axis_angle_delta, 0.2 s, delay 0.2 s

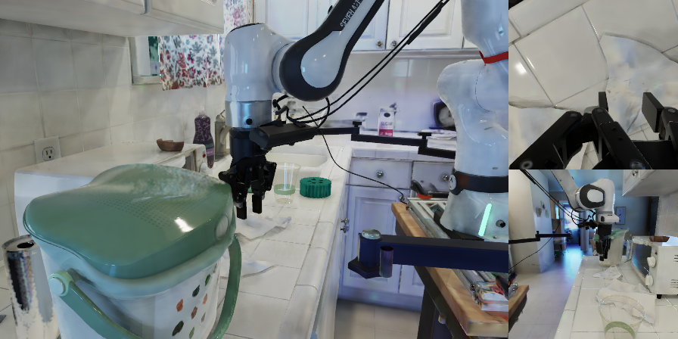R 515 190 109, -1 0 -100, 61 79 -1, 40. Camera 435 889 374, 10 -96 -25, -99 -10 0

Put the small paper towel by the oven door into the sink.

position: 0.2 0.1 -5.9; rotation: -0.16 -0.67 0.73 0.7; gripper: 4.0
